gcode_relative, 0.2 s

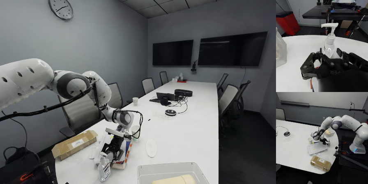R 420 -95 80, -85 -9 -53, -11 99 0, 67. Camera 99 -537 662, 81 52 -28, 54 -84 -2

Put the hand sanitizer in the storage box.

G91 G1 X0.4 Y0.8 Z0.0 A0.0 B0.0 C0.0 S67.5
